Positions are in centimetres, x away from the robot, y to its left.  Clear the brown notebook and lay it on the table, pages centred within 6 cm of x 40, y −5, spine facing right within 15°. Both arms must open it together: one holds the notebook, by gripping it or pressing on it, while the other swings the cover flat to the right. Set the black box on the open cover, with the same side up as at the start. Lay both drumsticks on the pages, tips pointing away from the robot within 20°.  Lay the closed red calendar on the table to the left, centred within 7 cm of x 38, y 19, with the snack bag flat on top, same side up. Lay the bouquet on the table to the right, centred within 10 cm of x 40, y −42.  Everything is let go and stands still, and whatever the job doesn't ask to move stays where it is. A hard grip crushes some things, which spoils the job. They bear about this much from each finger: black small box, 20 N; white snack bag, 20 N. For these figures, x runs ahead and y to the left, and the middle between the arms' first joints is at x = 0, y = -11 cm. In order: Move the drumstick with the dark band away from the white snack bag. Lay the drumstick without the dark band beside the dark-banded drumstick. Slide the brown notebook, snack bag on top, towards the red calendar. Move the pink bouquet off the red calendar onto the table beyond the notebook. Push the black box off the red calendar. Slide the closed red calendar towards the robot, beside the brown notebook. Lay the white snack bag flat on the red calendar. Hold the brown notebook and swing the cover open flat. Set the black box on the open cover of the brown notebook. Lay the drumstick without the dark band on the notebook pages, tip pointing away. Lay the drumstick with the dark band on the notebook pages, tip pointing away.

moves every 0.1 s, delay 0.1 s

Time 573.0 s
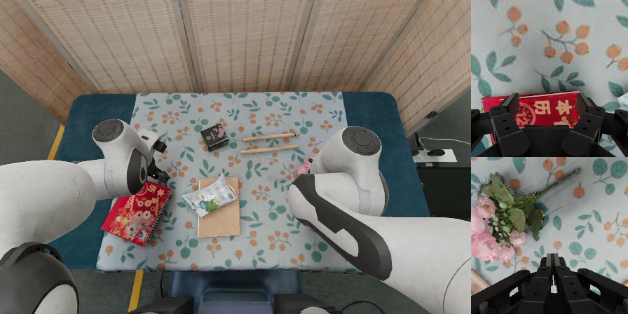C567 R550685302496600501456500410002e561553208 L428703317501600503589500454061e435560232

R415510531501452505499 L562497430506534495460
R415509532500454505499 L559499434506533494460
R415510532499455505499 L548497449505526494468
R416510531498455505499 L538495463505520495484
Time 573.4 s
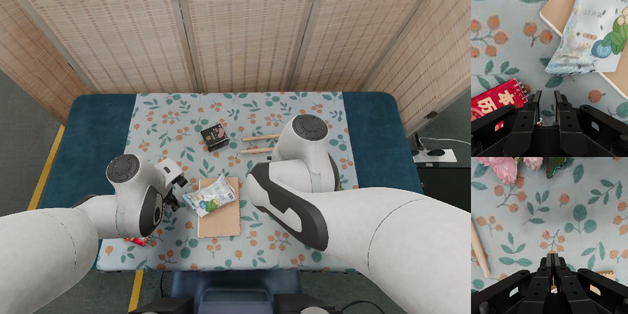C567 R525687310492600500504500400002e553555219 L446702296506600506567500426011e435555218

R424520528498458505499 L523494481504511496495
R433530525498461505499 L514494494503505496500
R455536517498471504499 L508494501502501497500
R474538511498480503499 L506495504
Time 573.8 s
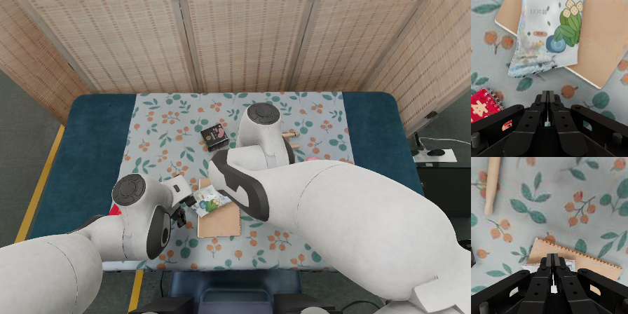C567 R503693317490599495545500411002e542560231 L452702288509599507556501417001e435554212

R488525508498489503499 L505496504
R495511507500494503499 L505496504
R497499506501497503499 L505496504
R496492505502499504499 L504497503
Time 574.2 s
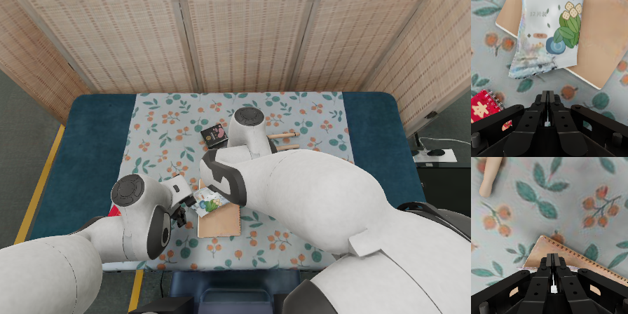C567 R499703318492599491556497417002e536565240 L453702288510599508556501417001e435554211

R497491504501499504499 L502498503
R497492503501499504499 L500499502
R498493501 L499500502
R499494499
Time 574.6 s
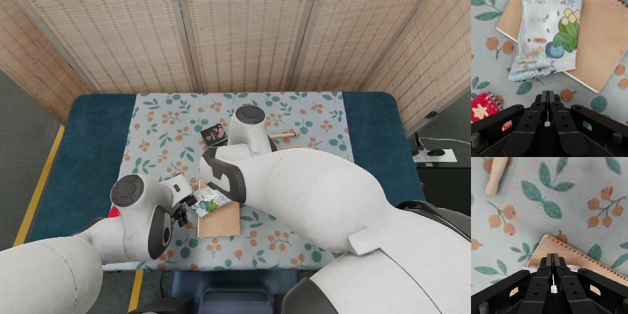C567 R498702319490599491556499417002e536565240 L454701289511599508556501417001e435553211

R500495498
R500497497
R501499496
R501500496
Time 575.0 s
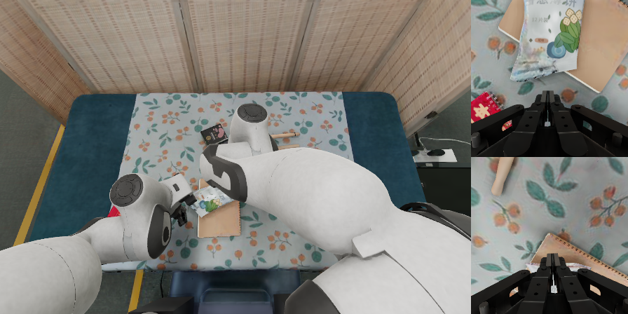C567 R498701320488599492557500418002e537565239 L454701289511599509557501418001e435553211

R501501496
R501501497
hold
hold
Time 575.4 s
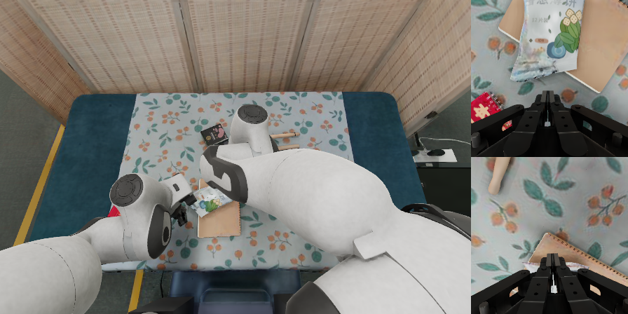C567 R498701319488599492557500418002e537565239 L454701289511599509557501418001e435553211

hold
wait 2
R496500504500496500499 L501501497499496500499
R492500507500491500499 L502501494499491500499
R492510507500492499499 L503511494500491500499
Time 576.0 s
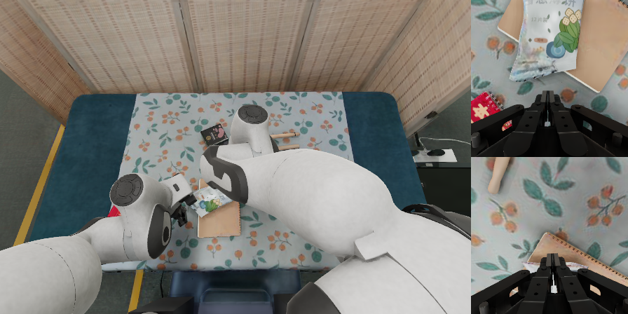C567 R498701319488599492558500419002e537565239 L454701289511599508557500418001e435553211

R493519506500495499499 L503519495500493500499
R496526506 L503525496500496501499
R498530507 L501528497
R498530508 L499526499
